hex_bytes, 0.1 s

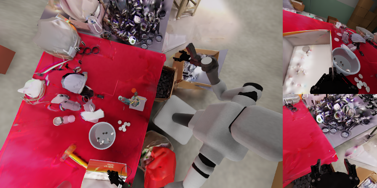R 302 924 453, -60 59 55, 68 1 73, 70. L -233 897 -442, -82 33 47, 37 -34 87, 3. Camera 1119, 0 99 13, 100 0 0

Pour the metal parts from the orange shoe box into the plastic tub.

8008008008008008000006E17B884989F71C8C2FFF
